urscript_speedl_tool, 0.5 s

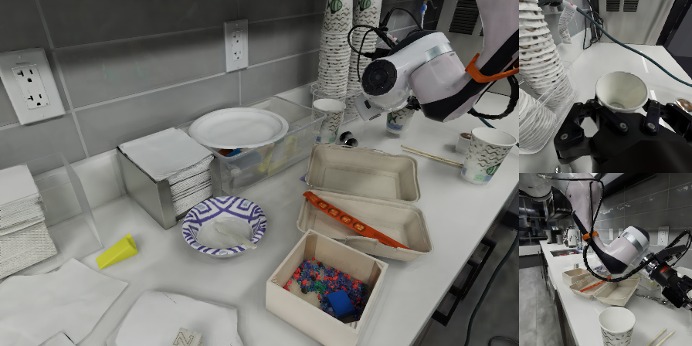R 411 340 877, 52 44 73, 81 1 -58, 81. Camera 439, 0 55 83, 100 -1 0

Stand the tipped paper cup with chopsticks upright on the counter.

speedl(in_tool([-0.013, 0.000, 0.008, 0.00, 0.00, 0.00]), a=5)
rq_move(17)
